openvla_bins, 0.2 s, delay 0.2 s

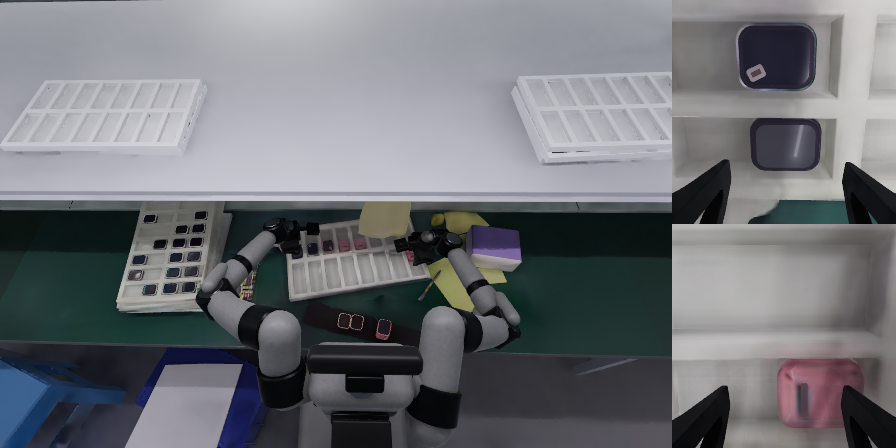R 287 120 1303, -22 55 81, -16 -84 52, 59. L -147 80 1305, 19 50 84, 13 84 -53, 59. Camera 1220, -3 -52 -85

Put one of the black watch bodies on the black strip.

127 127 128 128 128 127 171 128 129 128 128 128 128 171
